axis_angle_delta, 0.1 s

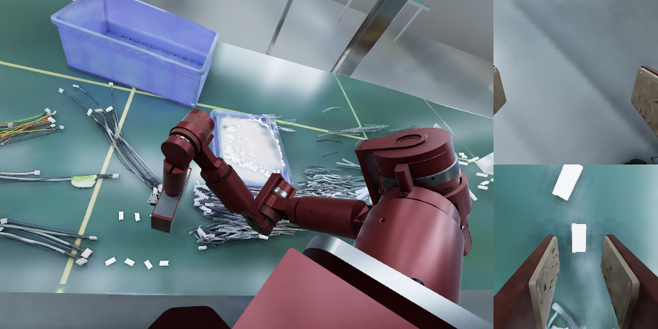R 431 -249 29, -1 -1 -100, 52 -85 0, 25. L 518 407 -151, 52 0 -85, -1 -100 -1, 74. Base. Head -52 62. Camera 248 -56 654, 20 -61 -77, -72 -62 31

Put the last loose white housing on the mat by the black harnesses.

right position: 1.3 -1.0 3.9; rotation: 0.53 0.81 0.23 0.3; gripper: 6.5
left position: 0.0 0.0 0.0; rotation: 0.24 0.61 0.76 0.1
base: 0.0 0.0 0.0
